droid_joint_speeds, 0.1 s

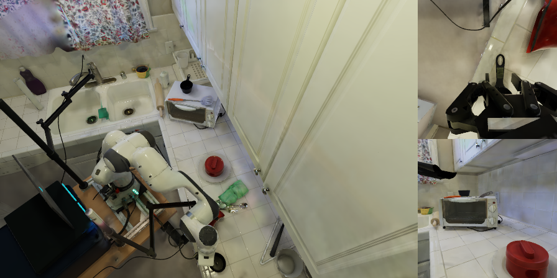R joints -64 25 -21 -106 12 126 1, 76 -620 58, 0 6 -100, 100 -4 0, 54. Camera -72 -787 1290, 42 42 -81, 70 -71 0

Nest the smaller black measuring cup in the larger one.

[0.00, 0.03, 0.01, -0.03, 0.02, 0.06, -0.02, 0.39]
